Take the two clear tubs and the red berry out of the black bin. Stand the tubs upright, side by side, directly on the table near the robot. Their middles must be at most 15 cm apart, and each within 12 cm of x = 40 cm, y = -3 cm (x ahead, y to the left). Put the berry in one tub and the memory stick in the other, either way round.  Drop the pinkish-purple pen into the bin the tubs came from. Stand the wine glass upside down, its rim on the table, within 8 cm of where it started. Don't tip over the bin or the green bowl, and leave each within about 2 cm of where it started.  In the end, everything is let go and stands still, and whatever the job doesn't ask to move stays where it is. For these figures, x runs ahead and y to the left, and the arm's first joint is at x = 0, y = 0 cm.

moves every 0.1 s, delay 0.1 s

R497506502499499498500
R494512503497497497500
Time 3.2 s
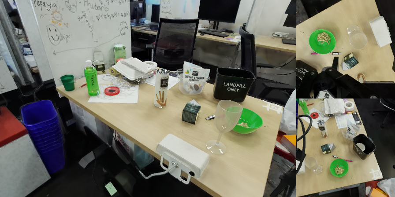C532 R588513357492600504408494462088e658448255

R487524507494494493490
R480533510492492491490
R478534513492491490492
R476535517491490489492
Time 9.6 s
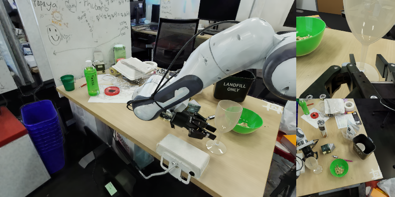C532 R569617370590527466465499406032e576529332

R516500492500501496500
R514500492500501497500
R512499492
R512499493501501498500
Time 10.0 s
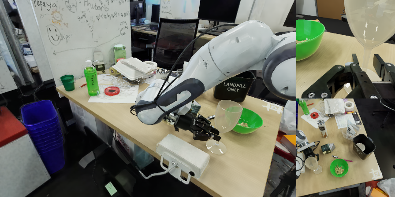C532 R573618369591523466466498406032e576529333

R513499493
R512499494501501498500
R511499494
R508499495
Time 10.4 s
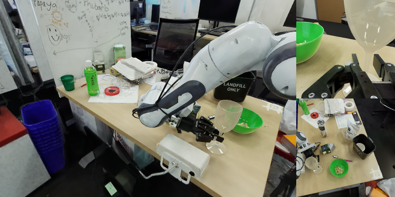C532 R575618368592520466466498406032e576529333

R506498495
R504498496
R504498496503501501500
R503498496503501501500
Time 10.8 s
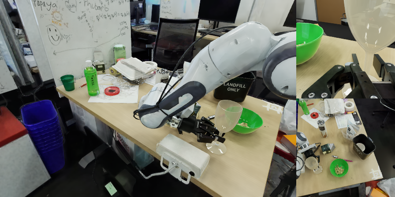C532 R576618367592520466466498406032e576528333

R503498496503501501500
R504499496502501501468
R505500494500501500468
R506502493499501499470
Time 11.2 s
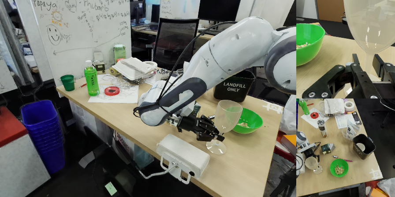C532 R575617368591522466465501406020e576525333

R505504493499501499480
R504504495499501499490
R501504496499500500490
R500504498499500500490
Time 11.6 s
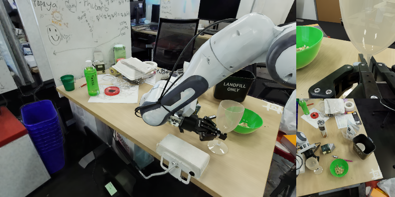C532 R577617367592521466465501406010e577523333

R499504499
R499504499
R499504499
R499504499
R499504499
R499504499
R499504499
R499504499
R499504499
R499504499
R499504499
R499504499
R499504499
R499504499
R499504499
R499504499
R499504499
R498497500
R497490501
R500476502501502497490
R504462502503504494490
R512449502506508488490
R519439501509511483490
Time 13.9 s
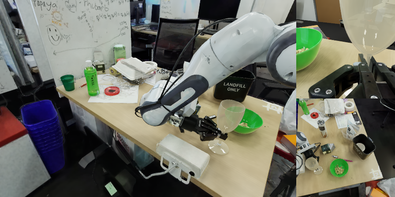C532 R578614367592519464463503407009e577522334

R524435500511513480490
R526436498512513478490
R525439496511513479490
R523442495510512480490
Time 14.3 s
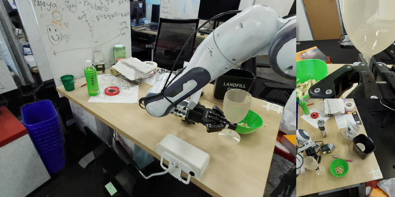C532 R586600367589505454454523414009e579519336

R517450495508509484490
R512457496506507487490
R506466496515505485490
R501472496524503481490
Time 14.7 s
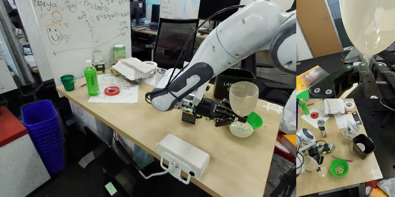C532 R590594366586499449453534419009e579517336

R499475497540501473490
R497477497552500466490
R496478497561498461490
R496481498565498459490
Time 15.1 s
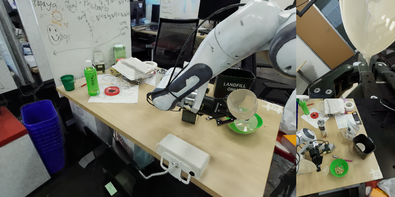C532 R590591366585497447468577445009e577517334

R496485499567497458490
R497488500567497458490
R497490501567497458490
R497490502567497459490
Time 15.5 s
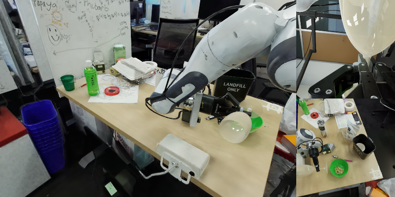C532 R590590365585496447509599507009e572519327

R496490502568497459490
R495489502568496459490
R494489502559497464490
R494489501550497469490
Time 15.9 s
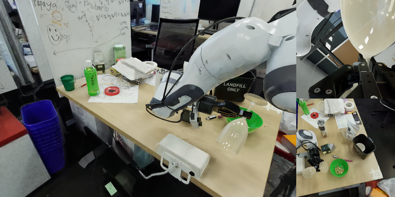C532 R591590366584497447543563565009e569523322

R495491500533497479490
R495491499520498486490
R496494496515498487490
R497496494514498486490
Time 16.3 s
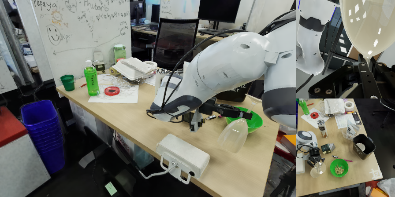C532 R592591366585495448551533580009e567527319

R498499492515498484490e499513497
R498500491515498482490e501515498
R495496492511499486490
R494494494509499488490
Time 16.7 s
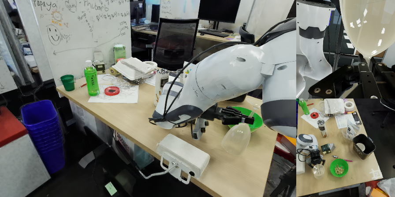C532 R595596363585490448553513584009e567531318

R492493496508499489490
R490492496507499490490
R488493497505500493490e505504509
R487495498503500495490e506502511
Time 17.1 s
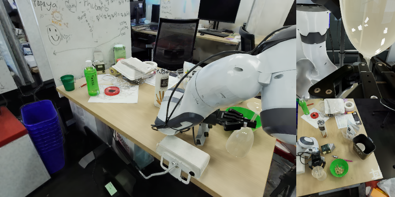C532 R596598362584485448552502585009e567534318

R487495500502500497490
R488496502
R489498503
R490497503
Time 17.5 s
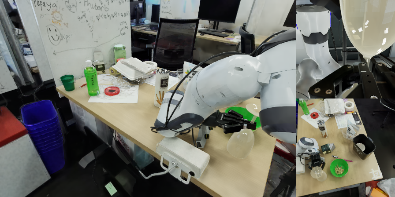C532 R596598361584483448553500585009e568535319

R490497503e505498510
R490497504e505498509
R490497503
R491497503500500502526
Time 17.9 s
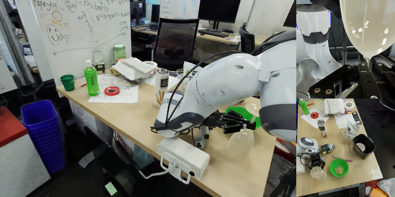C532 R595598361584482448552499585009e569535321

R491497503500500502526
R493497502500500502526
R495494501500500500517
R498492500500500499508
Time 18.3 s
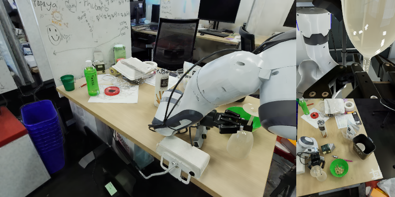C532 R593599362585485449552501585036e570535322

R499493499
R501494498
R501496498
R502498499
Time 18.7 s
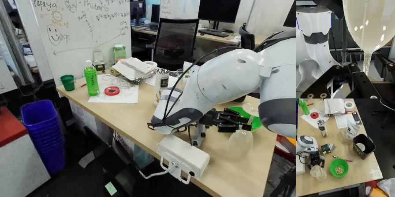C532 R593597362584485448552500585036e570535322

R502499499
hold
hold
hold
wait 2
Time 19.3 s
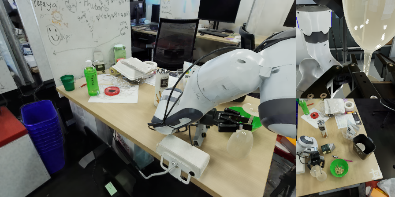C532 R593597362584484448553500585036e570535322

hold
hold
hold
hold
hold
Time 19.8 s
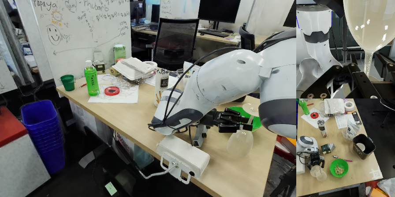C532 R593597362584484448552500585036e569535322

hold
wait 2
R500500501500500501464
R500500501500500501464
R500500501500500501466
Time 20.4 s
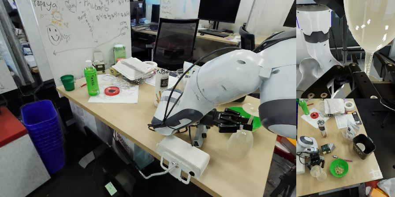C532 R593597362584484448552500585024e569535322

R500500501500500501476
R500501501500500501486
R500501500500500501490
R500501500500500500491
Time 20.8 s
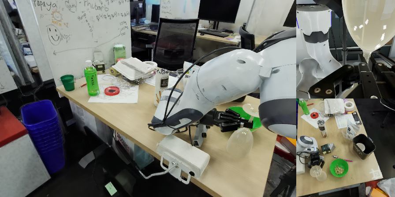C532 R593597362584484449552500585009e569534322

R500501500500500500491
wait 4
R499499500
R498497501
R495494502
R492492504
R490495505e507502511
R489497505e509506514
R491499504
R493500502
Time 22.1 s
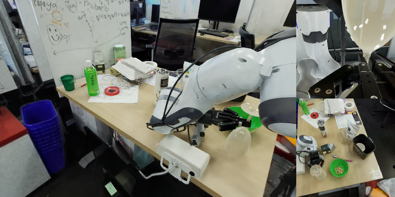C532 R591597363585485450551501586009e570534322

R495500501501502498491
R496500500501502498491
R496500500501502497491
R496500500501502497491
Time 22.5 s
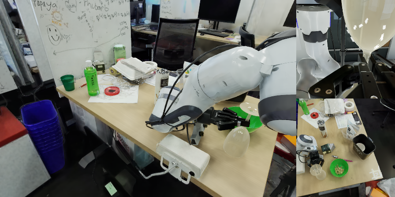C532 R591597364585486449551502586009e571535324

R496500500501502497527
R497500500501501497527
R498500500501501497526
R498501501501500499517
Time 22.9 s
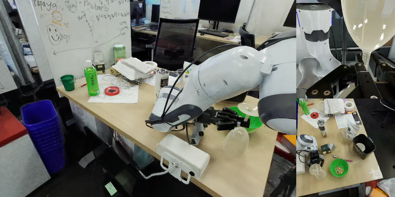C532 R591596363584484448553501585027e571536325

R498502501501500500508
R498501501
hold
hold
